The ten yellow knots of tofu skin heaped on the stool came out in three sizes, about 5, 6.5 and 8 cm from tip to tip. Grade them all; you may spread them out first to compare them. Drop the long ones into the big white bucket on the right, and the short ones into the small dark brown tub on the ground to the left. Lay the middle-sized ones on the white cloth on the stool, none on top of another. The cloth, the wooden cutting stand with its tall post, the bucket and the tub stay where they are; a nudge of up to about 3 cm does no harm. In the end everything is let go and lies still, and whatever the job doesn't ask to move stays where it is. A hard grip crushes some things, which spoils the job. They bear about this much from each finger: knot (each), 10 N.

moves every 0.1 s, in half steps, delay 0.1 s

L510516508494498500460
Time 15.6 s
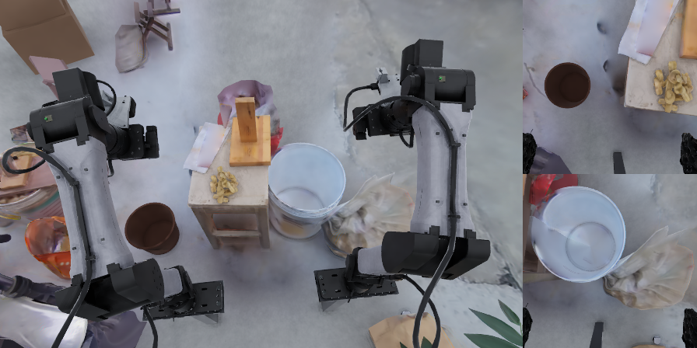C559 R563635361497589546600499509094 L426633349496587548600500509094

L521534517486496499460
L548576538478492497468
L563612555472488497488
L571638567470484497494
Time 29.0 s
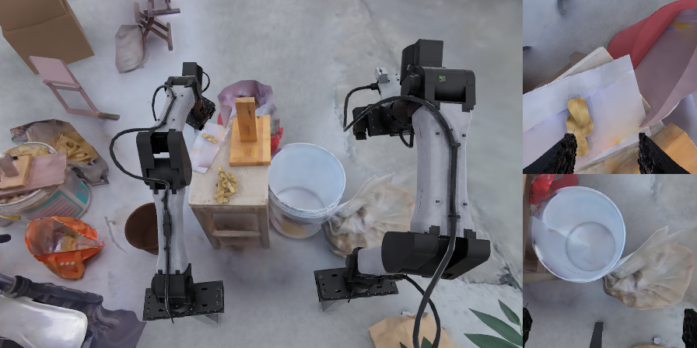C559 R563635361497589546600499509094 L448691421501594535555471578042

L538424318472458497500
L544432316476450499500
L546454328478444499500
L548480334476440499500
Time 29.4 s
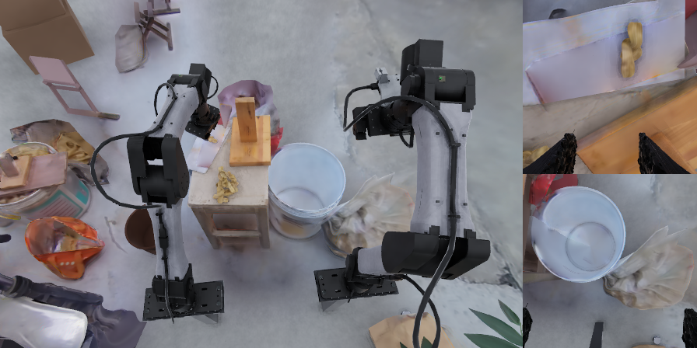C559 R563635361497589546600499509094 L456682398499598522542480588042

L549506354474438497500
L548520372474436497500
L540524406478438497500
L531526427480440495500
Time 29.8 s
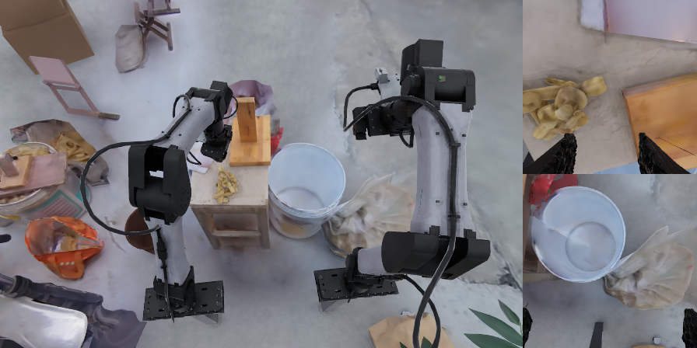C559 R563635361497589546600499509094 L466686379498600509520491598042

L518514449484446493500
L512510461484452493500
L507506468486466495500
L505504468486478497500
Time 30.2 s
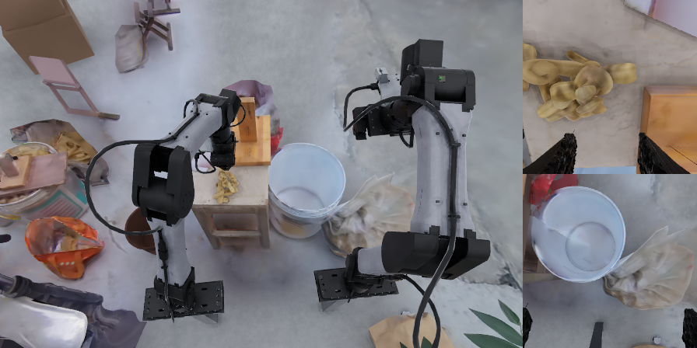C559 R563635361497589546600499509094 L469688375498600505498495600042

L503504470486486497500
L501504470486490499500
L501504470486492499500
L499502470488494501500
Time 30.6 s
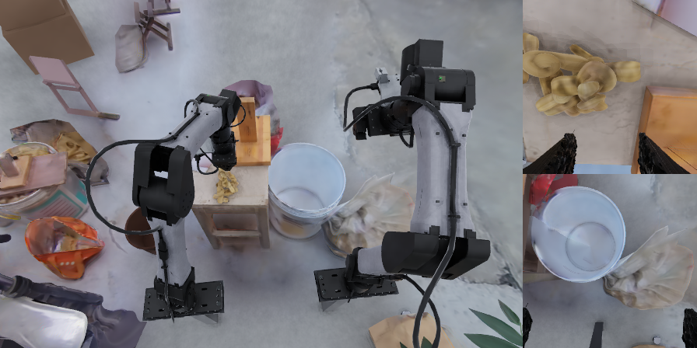C559 R563635361497589546600499509094 L470689375499600504492496600042

L499500472488496501500
L497500478490498500500
L499500484494498500500
L500500490
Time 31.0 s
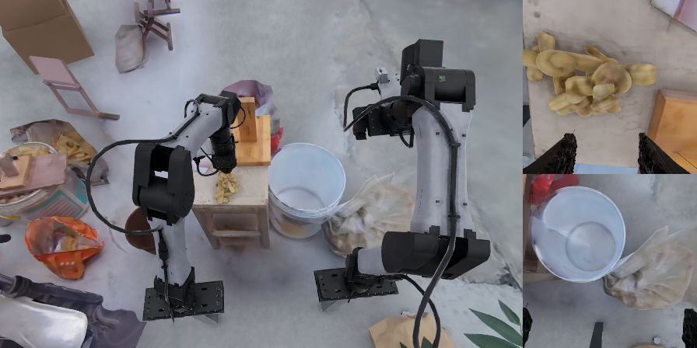C559 R563635361497589546600499509094 L470689372500600499490500599042

L500500496
hold
hold
L502512500500502500495
L504524504500500500495
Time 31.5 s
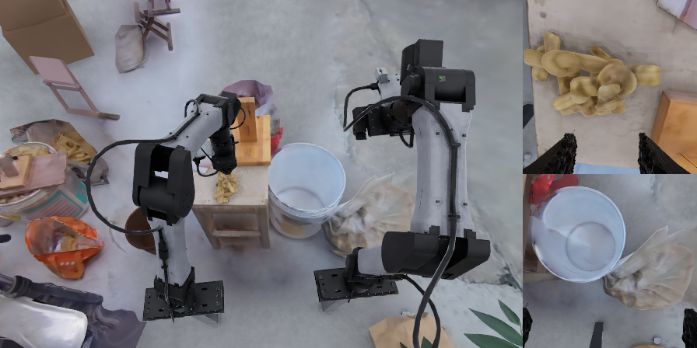C559 R563635361497589546600499509094 L470689371499600498489502599041

L506538508
L507544514
L507548518
L507540520506500498500
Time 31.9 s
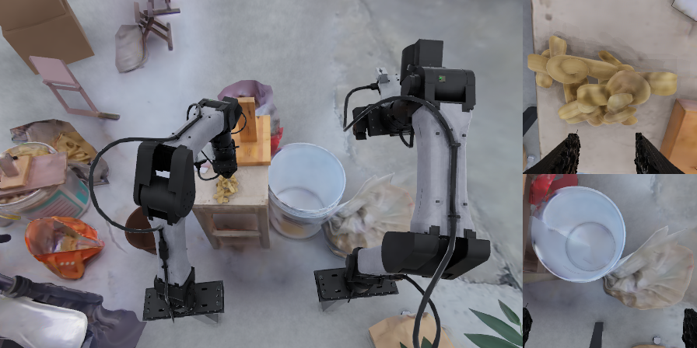C559 R563635361497589546600499509094 L470693369499600496489504599038

L507534522508500498500
L507528522508500498500
L505528522508500498500
L505528520506500500500
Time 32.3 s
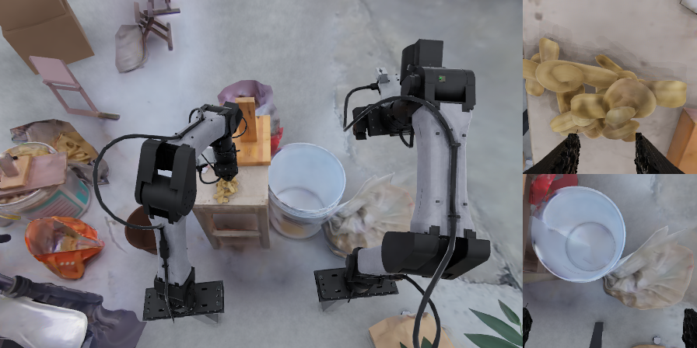C559 R563635361497589546600499509094 L470697370499600496489504599038

L505526518
L505524518
L503522516
L503518516
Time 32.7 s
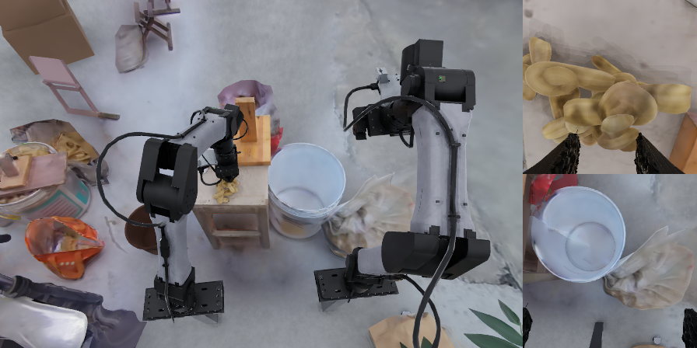C559 R563635361497589546600499509094 L470700370499600496489504599038

L501516516
L501514516
L501512514
L501512514
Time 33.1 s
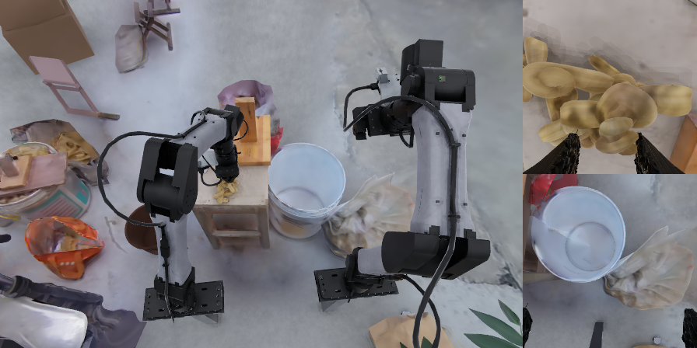C559 R563635361497589546600499509094 L471701370499600496489503599038

L501512514
L501510512
L500506508
L500502506
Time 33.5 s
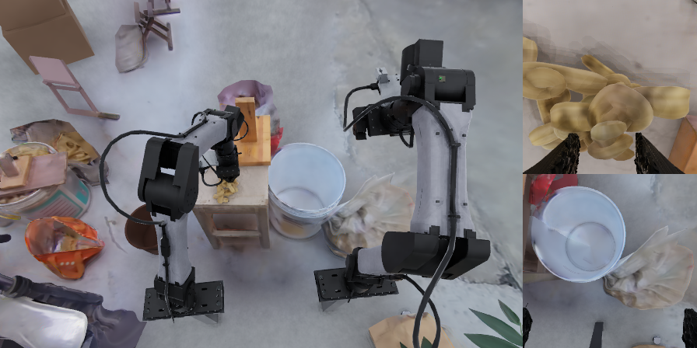C559 R563635361497589546600499509094 L471702371500600498489502599038

hold
hold
hold
hold
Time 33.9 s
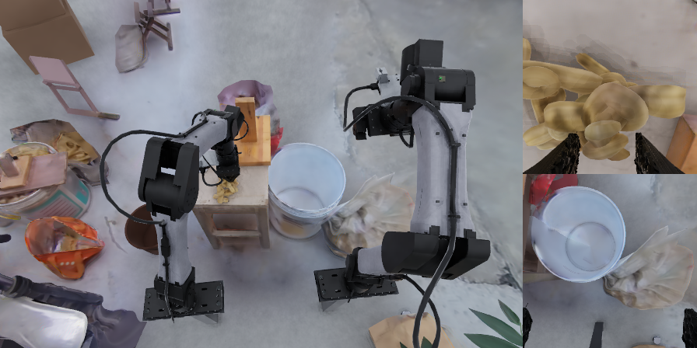C559 R563635361497589546600499509094 L471702372500600498489502599038

L498498500500500500475
L500498500500500500475
L500500500500500500487
L500498498
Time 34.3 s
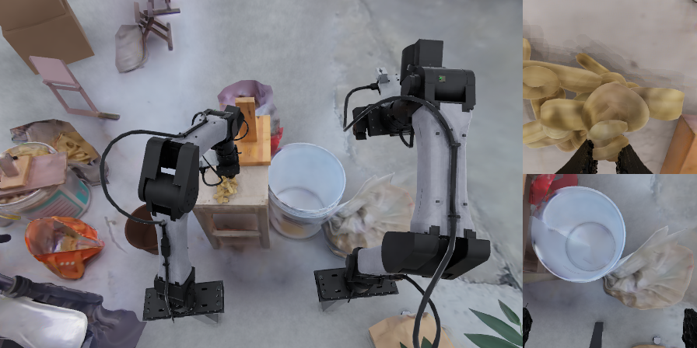C559 R563635361497589546600499509094 L471702372500600498489502599014

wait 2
L498482500
L498464500
L486430509
L475396519
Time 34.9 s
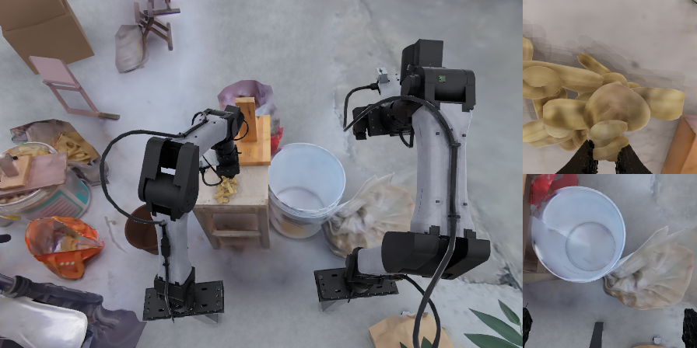C559 R563635361497589546600499509094 L471701372500600498489502599014

L448402540
L418426548
L406466542492504500500
L413496532488506503500
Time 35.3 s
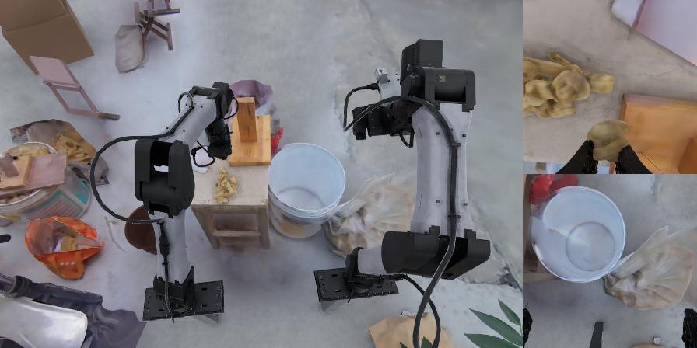C559 R563635361497589546600499509094 L464687382501600504486496599014

L443502517488510501500
L466496510492510500500
L482488503496510500500
L492486496496508500500
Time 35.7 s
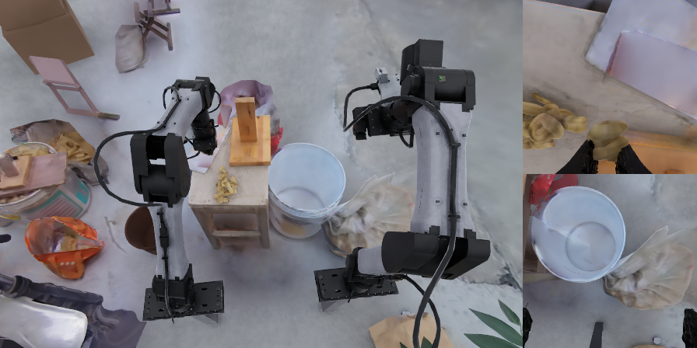C559 R563635361497589546600499509094 L455689386500600500487500599014

L492488496498506500500
L492490498
L492492498
L492492498
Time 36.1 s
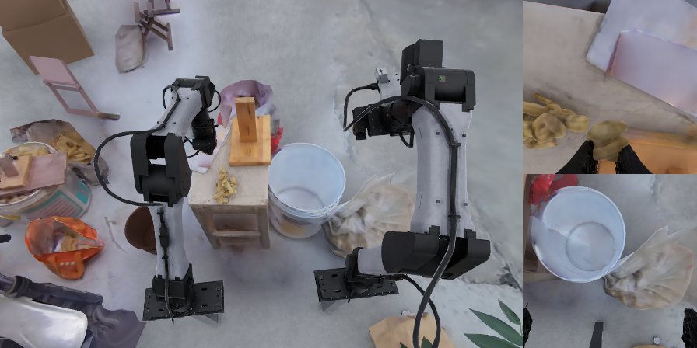C559 R563635361497589546600499509094 L455688386500600499488501599014

L494492498
L496494500
L498496500
hold
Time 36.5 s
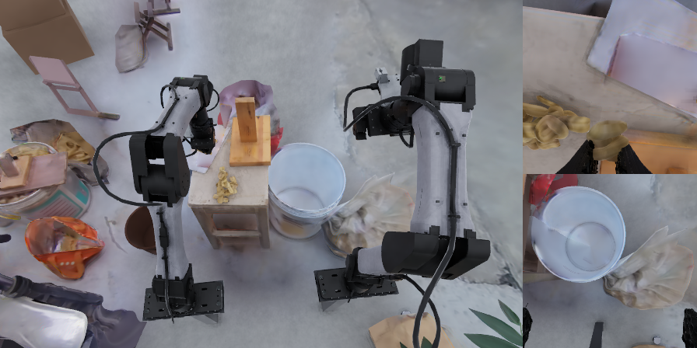C559 R563635361497589546600499509094 L454687386500600499490501599014

hold
hold
hold
L480502497
L462502492
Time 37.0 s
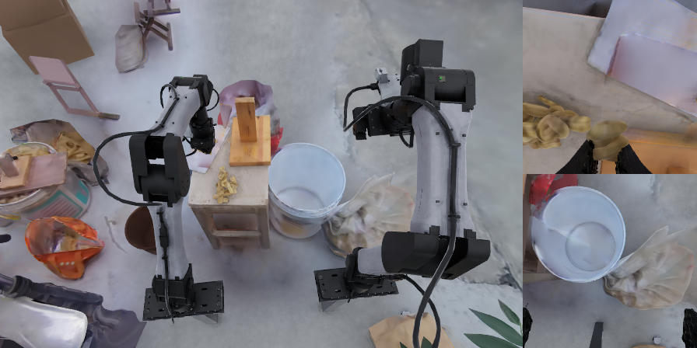C559 R563635361497589546600499509094 L454687386500600499490501600014

L413504482
L374506470
L348504467
L341492473512506499500
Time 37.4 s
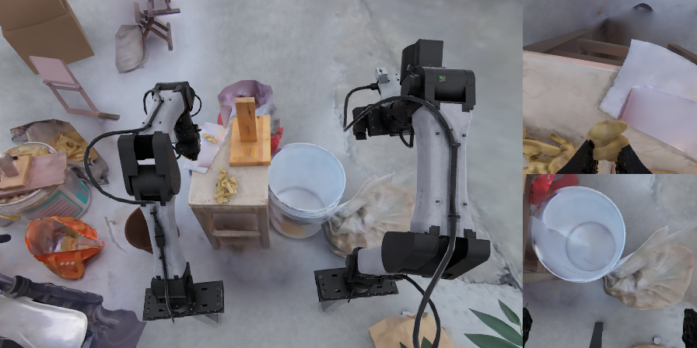C559 R563635361497589546600499509094 L439692382500600492487508599014

L345496481518510501500
L349506483518512503500
L357532483516514503500
L359550486514512503500
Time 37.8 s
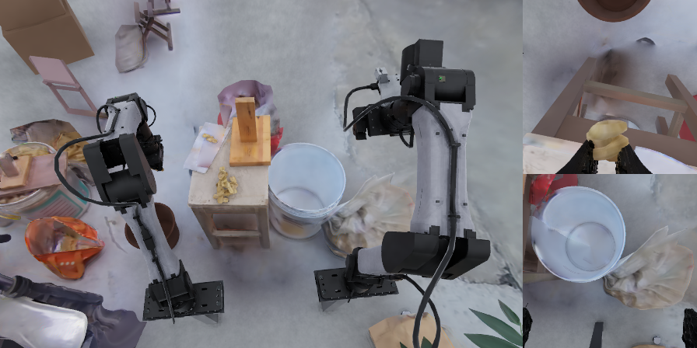C559 R563635361497589546600499509094 L411696375502600493484508598014

L371584490512512503500
L381616491508512504500
L404648494506512504500
L416658500506512504500
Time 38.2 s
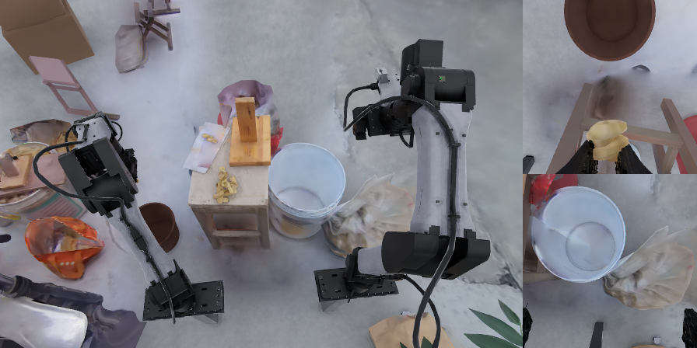C559 R563635361497589546600499509094 L390708370503600495485505599014

L432662507508510506500
L441662513510510508500
L457646514512508507500
L467632516512506507500
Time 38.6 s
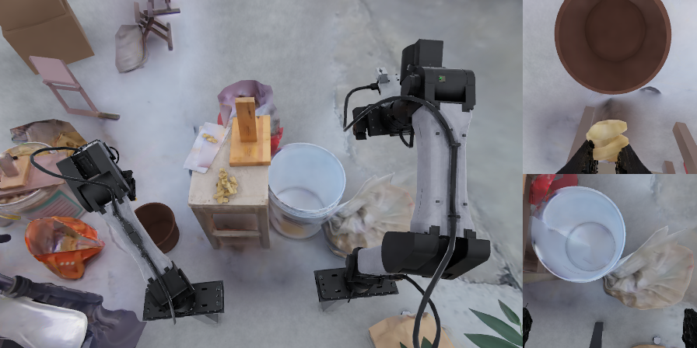C559 R563635361497589546600499509094 L380734368505600494488507599014

L477592517512504507500
L483562519510502508500
L485530521510502510530
L487512521508502508530
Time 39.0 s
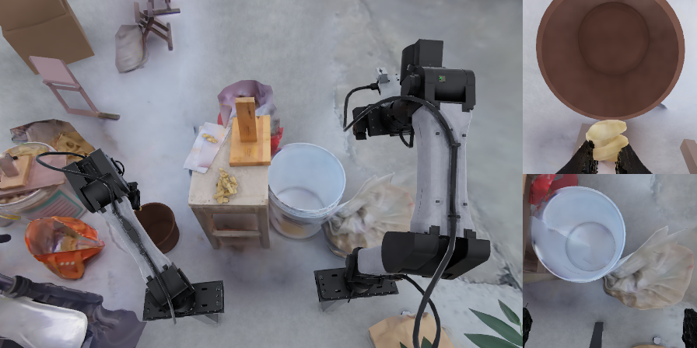C559 R563635361497589546600499509094 L378749367504600495489506599020

L489504517508502508516
L493504512506500506500
L493504512506500506500
L494504510504500504500
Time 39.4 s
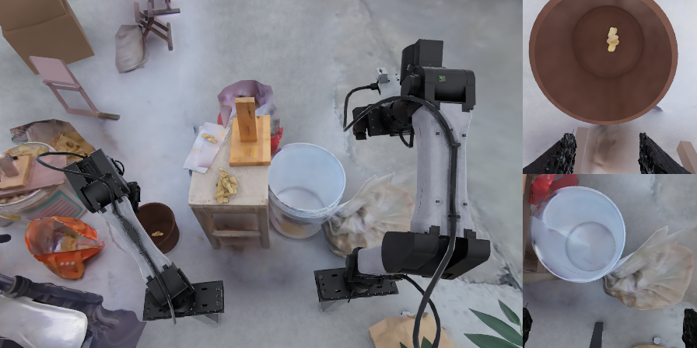C559 R563635361497589546600499509094 L377750369503600497490504599043

L498504506
L500504504
L502504502
L504504500
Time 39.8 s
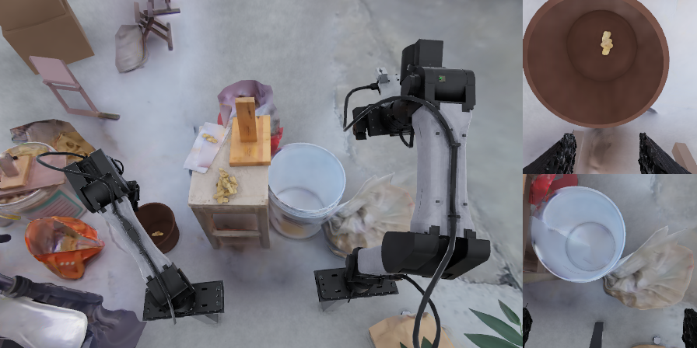C559 R563635361497589546600499509094 L376750370501600499490501599043

L504504498
L504504496
L504504496
L504502496
L502502496
L502502496
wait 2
L506480498
L510460500
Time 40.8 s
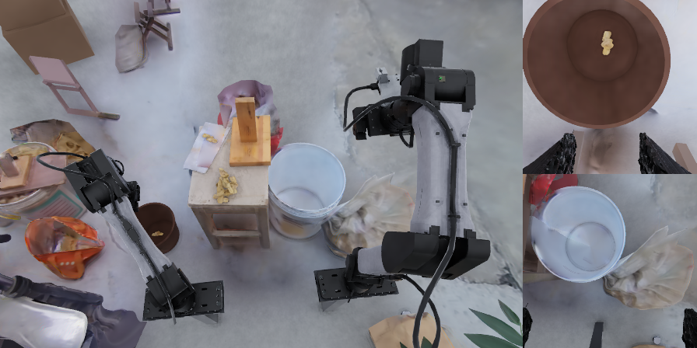C559 R563635361497589546600499509094 L377750370501600498490502599043

L524406501500508500500
L534350508502516502500
L551298520506532504500
L559272527510544506500
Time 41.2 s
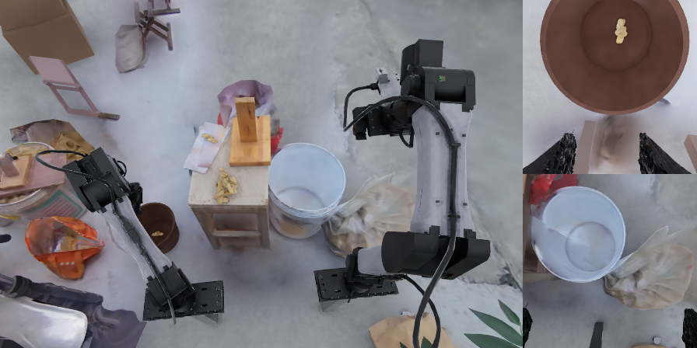C559 R563635361497589546600499509094 L382744367504600495493505600043

L583282518508558504500
L604306499500564500500
L626332488496572498500
L637344484494576496500
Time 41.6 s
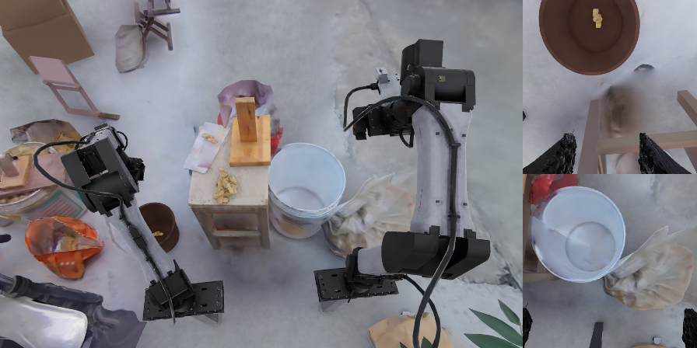C559 R563635361497589546600499509094 L393714373499600501519499598043

L649356481494580498500
L655362483496582498500
L661376485498582500500
L666388486500582500500
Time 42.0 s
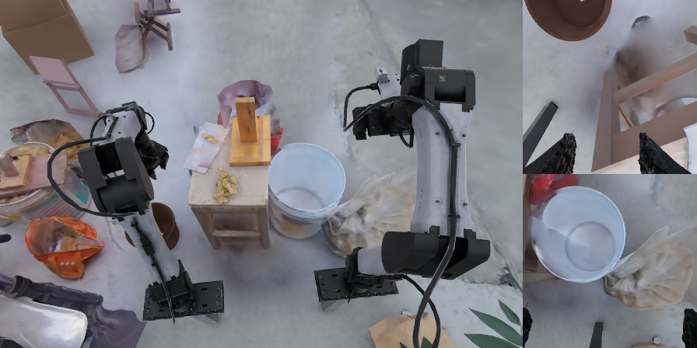C559 R563635361497589546600499509094 L417697373500600497557502582043

L666406492504578500500
L666420496506576500500
L648444497508568498500
L632462498508564498500
